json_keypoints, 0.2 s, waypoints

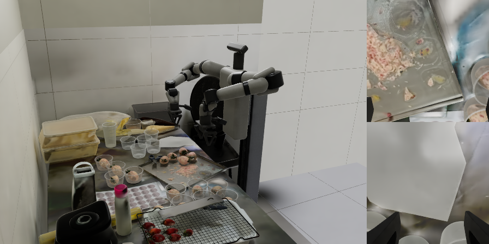R 301 -192 150, -3 0 -100, 5 100 0, 50. L 307 268 217, 0 0 -100, 1 100 0, 89. Camera 941 1622 858, -34 -88 -34, -93 36 0
{"right": {"points": [305.3, -192.8, 270.0, 299.7, -227.4, 150.0, 303.2, -157.1, 150.2]}, "left": {"points": [307.4, 267.6, 337.1, 307.5, 322.7, 217.3, 307.0, 213.3, 217.0]}}

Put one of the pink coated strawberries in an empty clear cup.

{"right": {"points": [303.6, -191.4, 268.0, 298.0, -226.9, 147.9, 301.5, -154.7, 148.2]}, "left": {"points": [307.1, 272.7, 340.9, 308.6, 327.7, 221.1, 308.0, 218.4, 220.8]}}
